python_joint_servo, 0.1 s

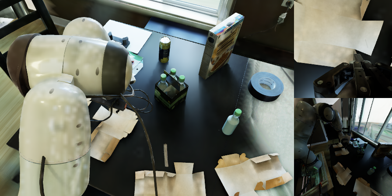R joints 5 39 7 -119 22 158 -11, 554 141 36, -2 22 -98, -2 97 22, 2. Camera 0 -175 955, 56 14 -81, 24 -97 0
arm.servo_j([0.083, 0.687, 0.125, -2.082, 0.385, 2.757, -0.184])
arm.gripper.move(0.002)

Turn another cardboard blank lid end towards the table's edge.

arm.gripper.move(0.033)
